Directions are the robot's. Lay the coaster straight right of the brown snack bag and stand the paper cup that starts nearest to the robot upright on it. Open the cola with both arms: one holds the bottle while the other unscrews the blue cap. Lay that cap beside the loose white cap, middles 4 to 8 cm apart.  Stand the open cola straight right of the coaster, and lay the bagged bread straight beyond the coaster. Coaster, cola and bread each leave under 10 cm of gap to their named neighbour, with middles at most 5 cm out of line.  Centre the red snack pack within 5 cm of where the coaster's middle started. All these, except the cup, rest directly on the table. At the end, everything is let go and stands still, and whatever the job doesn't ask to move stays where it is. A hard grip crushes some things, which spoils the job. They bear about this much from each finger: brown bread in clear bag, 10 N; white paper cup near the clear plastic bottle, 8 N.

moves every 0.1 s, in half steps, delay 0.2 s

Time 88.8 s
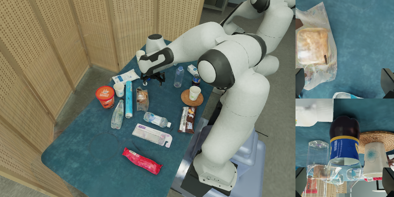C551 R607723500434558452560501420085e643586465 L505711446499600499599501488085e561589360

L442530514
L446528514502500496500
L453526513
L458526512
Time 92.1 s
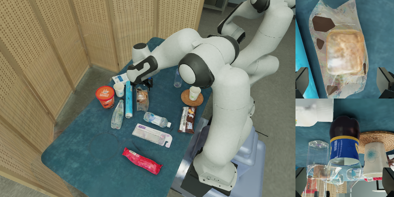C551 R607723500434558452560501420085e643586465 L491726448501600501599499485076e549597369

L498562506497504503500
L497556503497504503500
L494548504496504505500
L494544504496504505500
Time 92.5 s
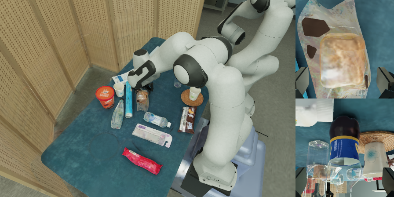C551 R607723500434558452560501420085e643586465 L492735448502600502599498485076e545601372

L492542503496504505500
L491540505496504505500
L491540505496504505500
L489538504496504505500
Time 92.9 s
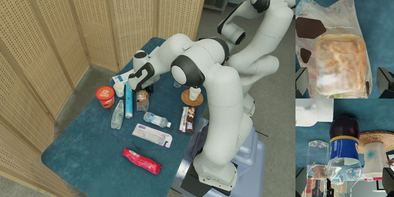C551 R607723500434558452560501420085e643586465 L493738448502600502599498484076e544602373

L489538504496504505500
L489534506496502505500
L489528506498502506500
L488524508498502506500
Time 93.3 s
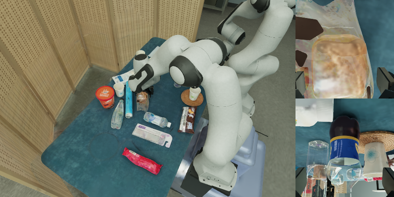C551 R607723500434558452560501420085e643586465 L493741448503600502599498484076e543603374

L488520508496502505500
L489518506496502505500
L489518506496504505500
L489518506496504505500
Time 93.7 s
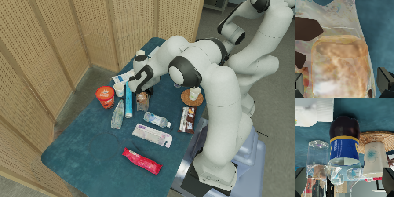C551 R607723500434558452560501420085e643586465 L493741448502600502599498484076e543604375

L491518507
L494514508
L498508506
L498502504
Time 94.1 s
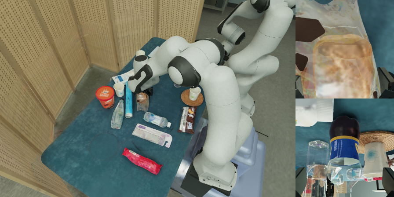C551 R607723500434558452560501420085e643586465 L491743448501600500598499482076e542605376

hold
L499494497
L500494496
L502496496
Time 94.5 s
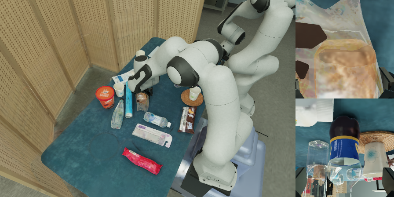C551 R607723500434558452560501420085e643586465 L491744449500600500598500482076e542606377

L503496497
L503496497
L503496497
L503496497
L503496497
L503496497500500500478
L503496497500500500478
L503496497500500500479
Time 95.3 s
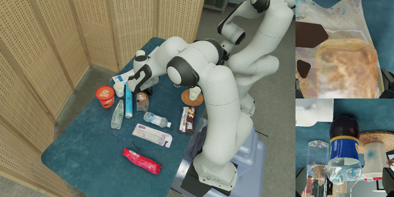C551 R607723500434558452560501420085e643586465 L491744449500600500598500483075e542606377

L503496497500500500494
L504498495
L504500495
L503500497
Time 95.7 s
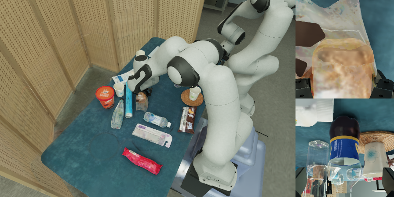C551 R607723500434558452560501420085e643586465 L491744449500600500598500483054e542606377

hold
hold
hold
hold
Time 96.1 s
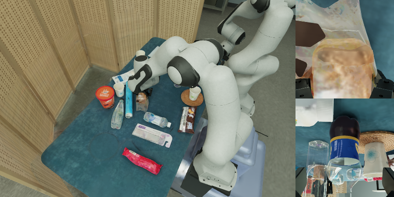C551 R607723500434558452560501420085e643586465 L491744448500600500598500483054e542605376

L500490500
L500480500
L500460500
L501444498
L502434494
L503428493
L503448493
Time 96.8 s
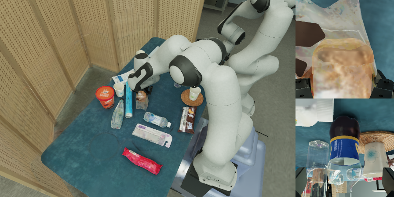C551 R607723500434558452560501420085e643586465 L491738449499600501598501482054e544603374

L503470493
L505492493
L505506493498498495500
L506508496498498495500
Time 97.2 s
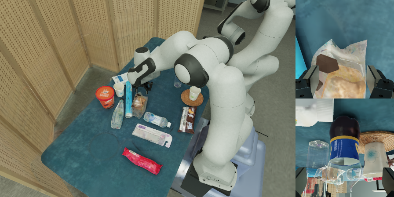C551 R607723500434558452560501420085e643586465 L491730449498600501598502482054e547599371

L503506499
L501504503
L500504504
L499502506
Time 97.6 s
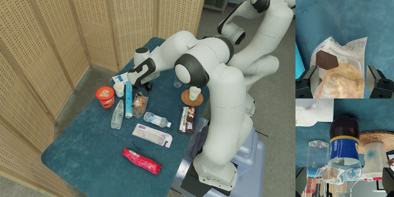C551 R607723500434558452560501420085e643586465 L491731448499600499598501482054e547599371

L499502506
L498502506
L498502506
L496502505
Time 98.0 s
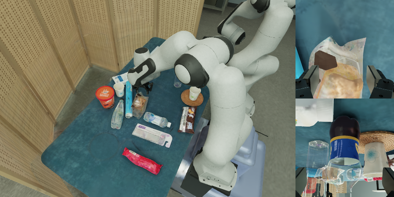C551 R607723500434558452560501420085e643586465 L492731448500600500599500483054e547599371

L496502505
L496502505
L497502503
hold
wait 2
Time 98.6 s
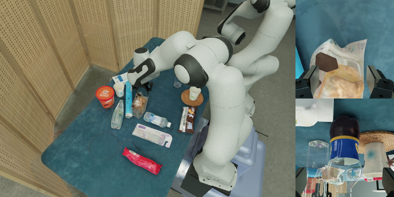C551 R607723500434558452560501420085e643586465 L491731448500600500599500483054e546600372

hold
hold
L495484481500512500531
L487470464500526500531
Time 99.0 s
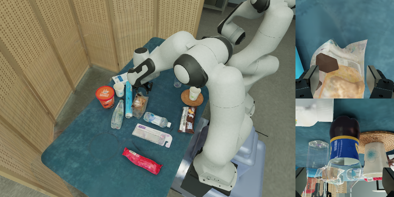C551 R607723500434558452560501420085e643586465 L491731449500600500599500483054e546600371

L482456446500536500530
L482442436502540501518
L488436427502540501505
L495434421502542501500
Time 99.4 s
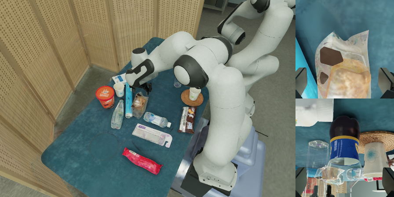C551 R607723500434558452560501420085e643586465 L487729445501600500595499468085e546598369

L507450438499528502500
L515466456499516502500
L520482474499506502500
L522492485
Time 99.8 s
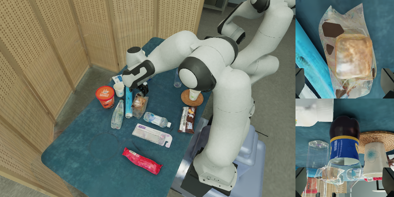C551 R607723500434558452560501420085e643586465 L484721437501600500588499453085e548595364

L519496486
L515494485
L511492485
L507490490
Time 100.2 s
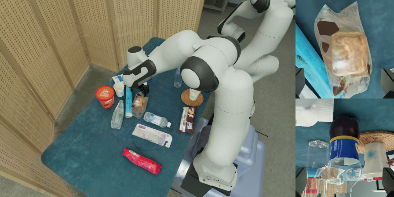C551 R607723500434558452560501420085e643586465 L486722437502600500587499451085e550594362

L502492494
L498496499
hold
L496504505
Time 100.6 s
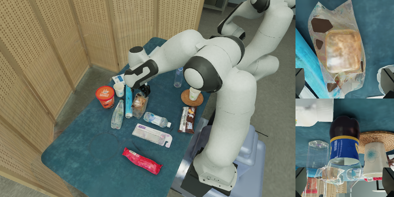C551 R607723500434558452560501420085e643586465 L487720435501600500587499451085e551593361

L496506505
L498506504
L498506504
L498506504
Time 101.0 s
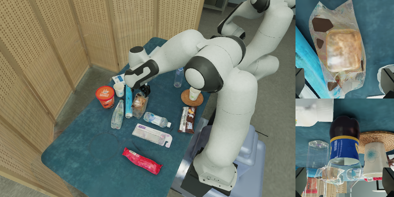C551 R607723500434558452560501420085e643586465 L487720435500600500587500451085e551593361

L498506504
L497504503
L497506503
L498534504500500500491
L498564504500500500491
L499574502500500500492
L498582499
L496574498
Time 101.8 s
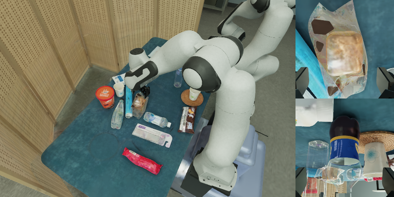C551 R607723500434558452560501420085e643586465 L487725436501600501587500451076e549594363

L493562497
L491540496
L491530496
L490524498
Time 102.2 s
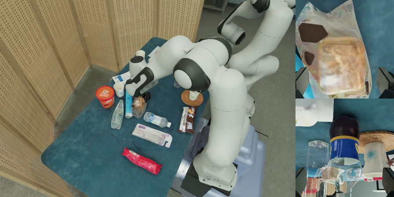C551 R607723500434558452560501420085e643586465 L488736436502600502587499451076e544598366

L488522497
L490522498
L490522498
L489520500
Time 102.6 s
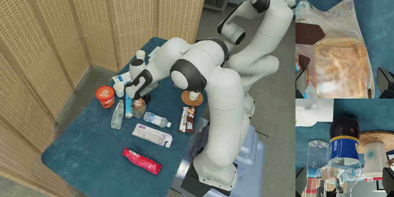C551 R607723500434558452560501420085e643586465 L488740435502600502587499451076e542600368

L489520500
L489518500
L488512502496500505500
L488508502496500505500
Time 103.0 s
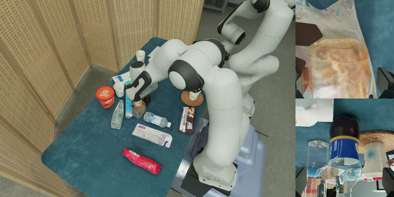C551 R607723500434558452560501420085e643586465 L488743435502600502587499451076e541601369

L488502502496500505500
L488500503
L488500503
L488500503
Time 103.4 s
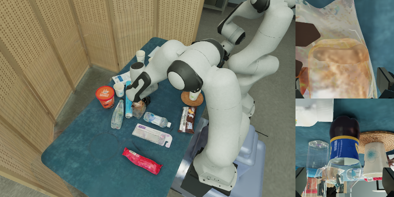C551 R607723500434558452560501420085e643586465 L488744435502600502587499451076e540602369

L489500504
L494500504
hold
hold
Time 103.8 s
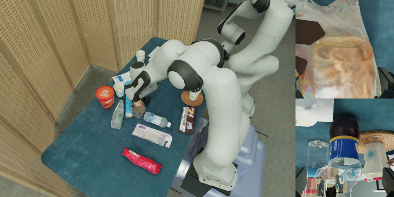C551 R607723500434558452560501420085e643586465 L487744435500600501587500451076e540602370

hold
hold
hold
hold
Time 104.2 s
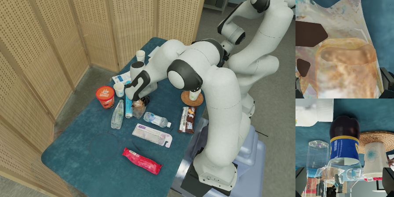C551 R607723500434558452560501420085e643586465 L487744436500600500587500451076e540602370

hold
L501498498500500500478
L501498498500500500478
L501498498500500500479
L501498498500500500494
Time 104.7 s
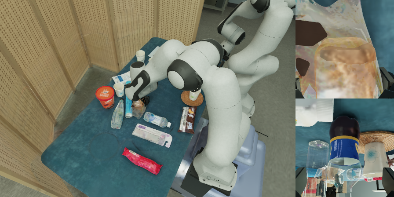C551 R607723500434558452560501420085e643586465 L487744435500600500587500451061e540602370

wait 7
L501490498
L501480498
L501460498
L501440498
L502424501
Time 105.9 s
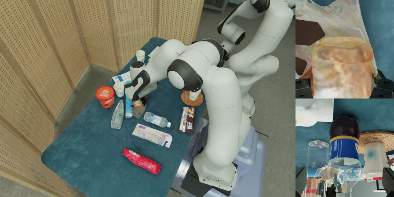C551 R607723500434558452560501420085e643586465 L486743435500600500587500451054e541602369

L504416502
L506436501
L507460499
L509482499
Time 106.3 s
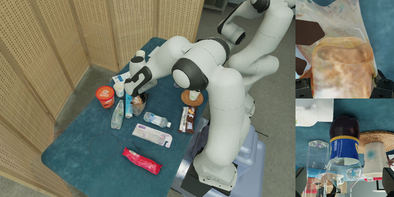C551 R607723500434558452560501420085e643586465 L486733435499600499587500451054e544599367

L512496498
L512498498
L511498500
L506496501
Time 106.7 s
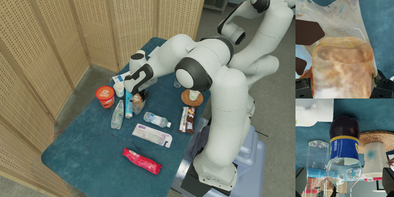C551 R607723500434558452560501420085e643586465 L486732435499600499587500451054e546597366

L503494499
L500494500
L500494500
hold
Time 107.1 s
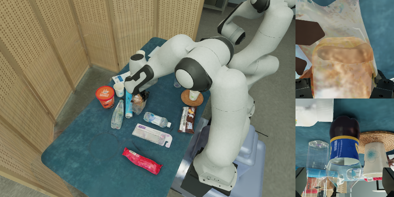C551 R607723500434558452560501420085e643586465 L487732435500600500588500452054e546597365

hold
hold
hold
hold
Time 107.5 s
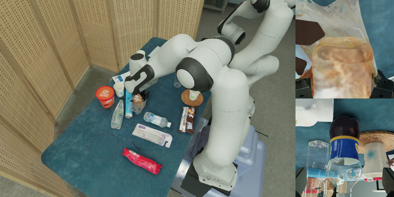C551 R607723500434558452560501420085e643586465 L487731435500600500587500451054e546596365

L523498518500494500500
L547494538500488500500
L568490555500482500500
L558490547500484500500
L562490548499484502500
L563490547497480501500
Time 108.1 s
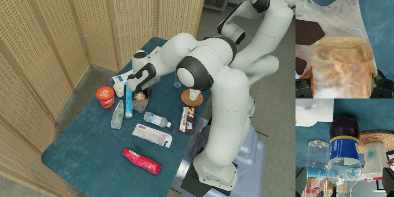C551 R607723500434558452560501420085e643586465 L494730441501600501589500455054e548596366

L568488549497478501500
L553490538497482501500
L556492542497482501500
L559494545497480501500
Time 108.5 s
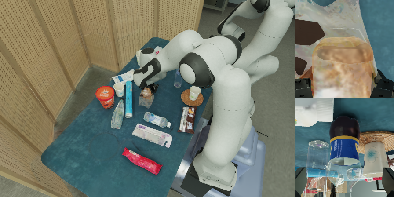C551 R607723500434558452560501420085e643586465 L503729448501600501593500462054e551596368

L567496553497476501500
L552498542497482501500
L554500547497482501500
L553504553497480501500
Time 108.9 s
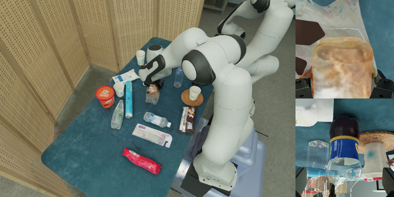C551 R607723500434558452560501420085e643586465 L513729454501600502595500470054e554596370

L561506561497476501500
L547508553497482501500
L549514558496482500500
L549522563496482500500
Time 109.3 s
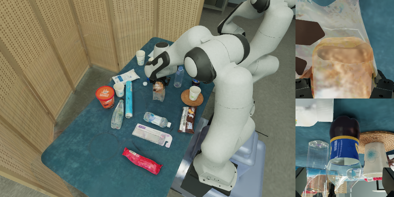C551 R607723500434558452560501420085e643586465 L522728460501600502598500478054e557596372

L553528569496478500500
L542528559495484502500
L528546547495488502500
L509556534495492502500
